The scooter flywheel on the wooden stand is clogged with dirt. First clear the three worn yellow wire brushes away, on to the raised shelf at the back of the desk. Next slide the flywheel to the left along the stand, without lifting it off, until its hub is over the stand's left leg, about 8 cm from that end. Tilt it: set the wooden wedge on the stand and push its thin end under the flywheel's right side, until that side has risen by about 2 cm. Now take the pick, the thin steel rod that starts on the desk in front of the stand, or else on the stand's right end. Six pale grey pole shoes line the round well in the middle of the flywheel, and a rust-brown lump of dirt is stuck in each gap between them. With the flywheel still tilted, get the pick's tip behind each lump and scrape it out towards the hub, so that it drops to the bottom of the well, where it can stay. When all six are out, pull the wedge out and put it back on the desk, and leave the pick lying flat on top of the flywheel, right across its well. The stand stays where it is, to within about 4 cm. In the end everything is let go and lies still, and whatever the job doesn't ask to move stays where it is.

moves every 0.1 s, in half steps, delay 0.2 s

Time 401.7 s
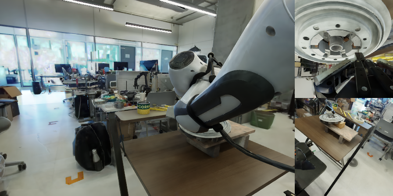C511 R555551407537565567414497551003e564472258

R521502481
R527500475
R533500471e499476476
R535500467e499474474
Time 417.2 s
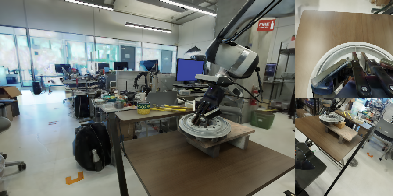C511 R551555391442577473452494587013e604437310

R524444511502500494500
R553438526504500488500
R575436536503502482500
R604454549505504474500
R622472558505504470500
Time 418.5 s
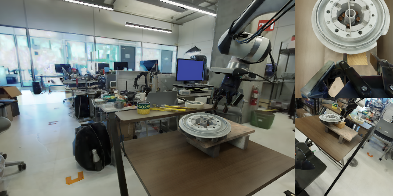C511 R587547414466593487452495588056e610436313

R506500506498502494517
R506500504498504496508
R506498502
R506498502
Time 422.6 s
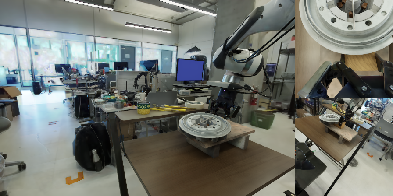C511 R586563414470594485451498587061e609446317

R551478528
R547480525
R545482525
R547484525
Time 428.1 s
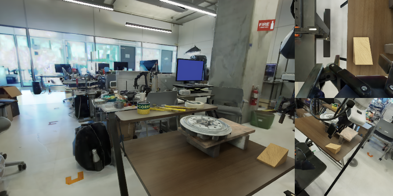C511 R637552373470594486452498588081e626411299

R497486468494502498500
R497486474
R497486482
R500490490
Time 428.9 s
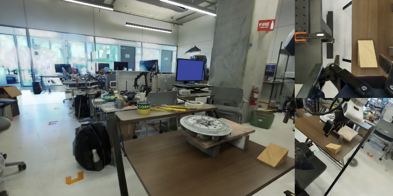C511 R636549369470594484453500588081e627408295

R500504504
R500504504
R500504504
R500504504
R500504504
R500504504
R502504504
R500504504
R500502504
R500502504
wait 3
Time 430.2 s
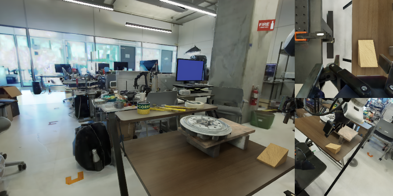C511 R636550369470594484453501588081e627408296

hold
hold
hold
hold
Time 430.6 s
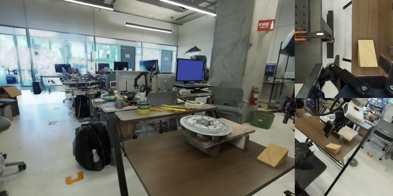C511 R636550369471594483453501588081e626408296

hold
hold
hold
hold
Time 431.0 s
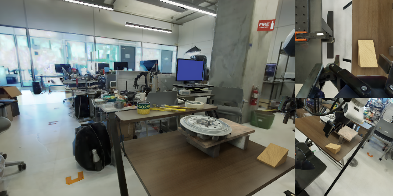C511 R636550369470594483453501588081e626408296

hold
hold
hold
hold
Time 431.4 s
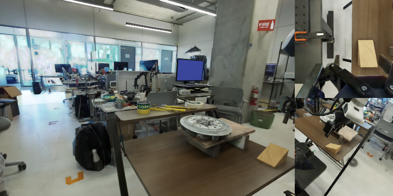C511 R636550369470594483453501588081e626408296

hold
hold
hold
hold
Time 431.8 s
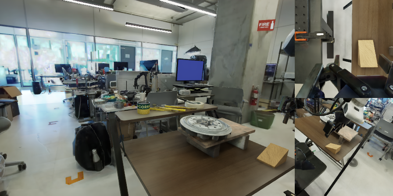C511 R636550369470594483453501588081e626408296

done
